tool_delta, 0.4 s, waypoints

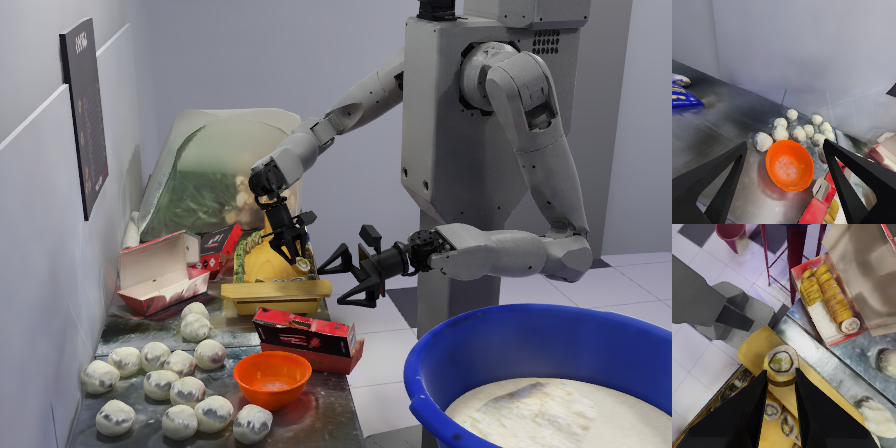R -94 745 1775, 38 88 -29, -67 5 -75, 30. L -7 641 1408, -90 19 -39, -43 -27 86, 89. Camera 919, 0 34 94, 100 0 0

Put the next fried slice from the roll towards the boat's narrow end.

R421440475482550528498 L500500500
